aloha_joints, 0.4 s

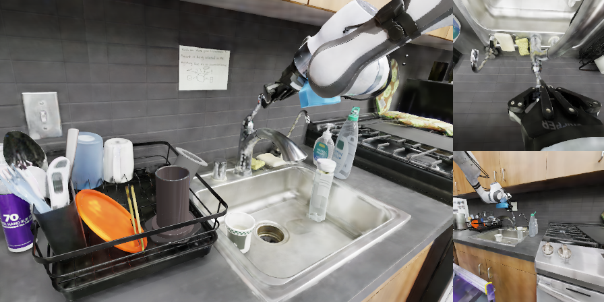R joints -1 0 4 -131 2 177 -2, 679 44 258, 72 5 -70, -7 100 0, 0. Camera 99 575 405, 76 -53 -37, -54 -83 9
[-0.010, 0.002, 0.076, -2.278, 0.030, 3.097, -0.028, 0.00]

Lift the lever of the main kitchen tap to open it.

[-0.011, 0.019, 0.075, -2.237, 0.025, 3.058, -0.028, 0.00]
